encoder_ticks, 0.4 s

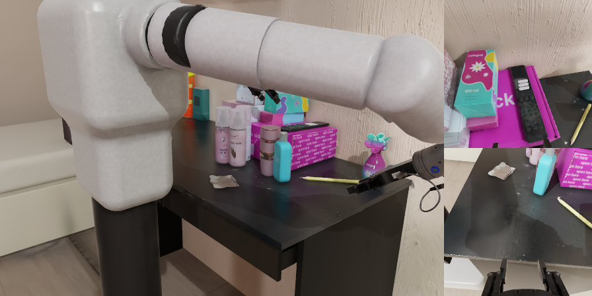R joints 68 68 -91 -65 54 -24 80, 400 -285 87, -3 82 -58, 100 6 3, 43. L joints -65 41 62 -114 -126 35 79, 509 105 212, 66 -11 -74, -16 -99 1, 66. Camera -311 -697 411, 60 74 -30, 78 -63 0
2820,2821,1008,1306,2665,1774,2953,43,1307,2517,2754,751,612,2449,2948,66

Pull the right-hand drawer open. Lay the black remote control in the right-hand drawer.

2868,2844,850,1256,2666,1695,2913,42,1241,2419,2829,890,599,2416,2952,66
